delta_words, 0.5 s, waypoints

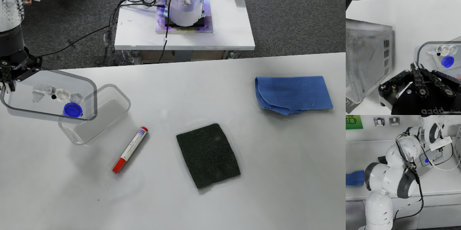R -312 344 237, -40 91 -9, 90 41 16, 3. Camera 552, 0 89 46, 100 0 0

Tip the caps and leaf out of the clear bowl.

R left 14 down 6 near 9 tipaway 1 ccw 2 tipleft 2 close 3
